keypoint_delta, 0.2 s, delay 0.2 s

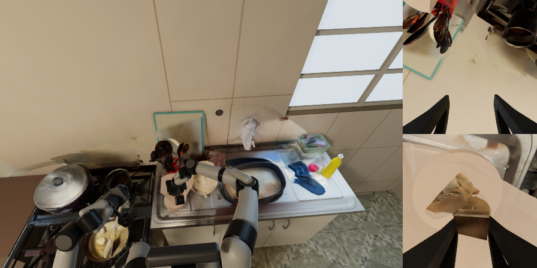R -170 983 521, -25 97 -2, -93 -24 -28, 30. L -339 713 388, -4 63 78, -83 41 -37, 47. Camera 1221, -1 71 71, 100 2 0

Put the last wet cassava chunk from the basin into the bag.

R500500500513504504485496496 L500500500497502498504498502
